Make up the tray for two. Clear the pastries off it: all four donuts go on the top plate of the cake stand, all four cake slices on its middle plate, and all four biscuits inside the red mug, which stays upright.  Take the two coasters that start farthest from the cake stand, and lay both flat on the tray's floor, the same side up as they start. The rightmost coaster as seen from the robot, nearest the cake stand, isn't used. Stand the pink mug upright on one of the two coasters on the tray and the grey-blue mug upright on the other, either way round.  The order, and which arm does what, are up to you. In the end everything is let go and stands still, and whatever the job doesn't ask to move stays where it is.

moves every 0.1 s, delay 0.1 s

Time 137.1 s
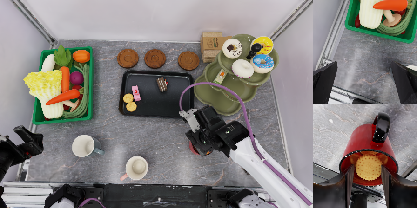C572 R545677263491599511578501562046 L396640262472559576594500535092

R499501502
hold
hold
hold
R501500499499500499514
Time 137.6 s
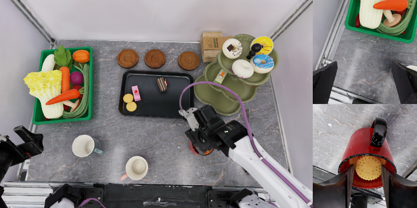C572 R545677264491599512579500561046 L396640262472559576594500535092

R501500499499500500505
hold
hold
hold
hold
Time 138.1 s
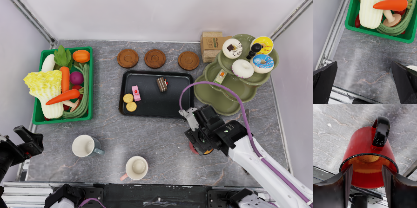C572 R545677264491599512579500561051 L396640262472559576594500535092

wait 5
R500487499
R500475499
R497458504502500501500
R493445509504500502500
R482458528512504507500
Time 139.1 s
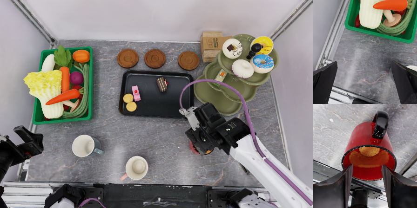C572 R544670265492599511579500561051 L396640262472559576594500535092

R474476543518507510500
R466497556522510512500
R459506570527512514500
R453510580530513516500
R451511584532514517500
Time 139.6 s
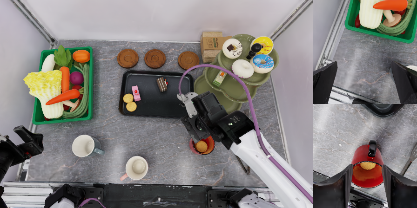C572 R535667281483593531584497554051 L396640262472559576594500535092

R451509585533515518500
R450506587535515519500
R450502587535515519500
R451499586535515520500
R458493576532513518500
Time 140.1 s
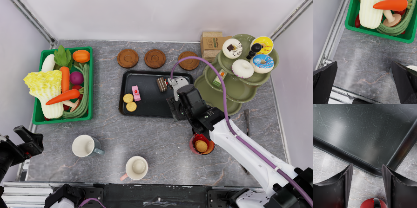C572 R520677306477577559591495541051 L396640262472559576594500535092

R464487566529512517500
R475478548524509514500
R482472536519507511500
R487470525515505509500
R490474519512504507500
